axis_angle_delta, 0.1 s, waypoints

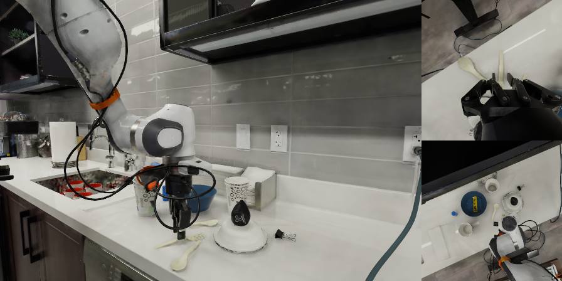R 490 33 33, 0 0 -100, 40 92 0, 40. Camera 104 -437 345, 74 67 -10, 67 -74 -1

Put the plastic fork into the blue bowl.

position: 0.2 0.0 -1.1; rotation: -0.69 -0.72 -0.08 0.4; gripper: 4.0
